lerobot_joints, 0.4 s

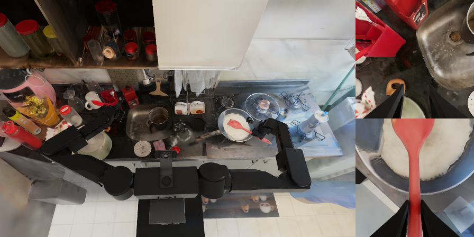R joints -52 92 56 -84 -78 57 64, 316 -534 181, 19 12 -98, 76 -64 7, 17. L joints 85 -64 -90 112 73 26 -67, 467 313 196, 49 3 -87, -37 -90 -24, 33. Camera -172 -27 1234, 50 -3 -87, -3 -100 2
{"right_j1.pos": -51.6, "right_j2.pos": 92.2, "right_j3.pos": 56.1, "right_j4.pos": -84.2, "right_j5.pos": -77.9, "right_j6.pos": 56.5, "right_j7.pos": 64.1, "right_grip.pos": 17, "left_j1.pos": 84.9, "left_j2.pos": -63.7, "left_j3.pos": -90.3, "left_j4.pos": 112.2, "left_j5.pos": 72.5, "left_j6.pos": 26.0, "left_j7.pos": -66.8, "left_grip.pos": 33}

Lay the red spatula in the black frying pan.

{"right_j1.pos": -53.1, "right_j2.pos": 84.7, "right_j3.pos": 54.9, "right_j4.pos": -79.5, "right_j5.pos": -76.6, "right_j6.pos": 55.3, "right_j7.pos": 69.5, "right_grip.pos": 0, "left_j1.pos": 82.4, "left_j2.pos": -65.2, "left_j3.pos": -92.5, "left_j4.pos": 120.9, "left_j5.pos": 70.0, "left_j6.pos": 25.4, "left_j7.pos": -65.6, "left_grip.pos": 34}
